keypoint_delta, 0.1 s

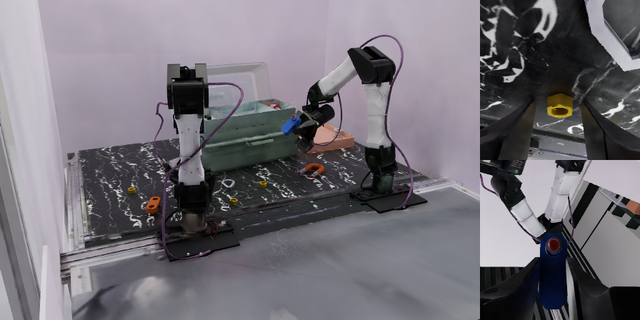R 170 401 1288, -75 27 -60, 65 41 -64, 26. L -116 570 1111, 0 100 -2, 64 1 77, 46. Camera 583, 0 37 93, 100 0 0

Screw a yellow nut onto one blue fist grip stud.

R500500500517511484483490516 L500499501471499468529500537
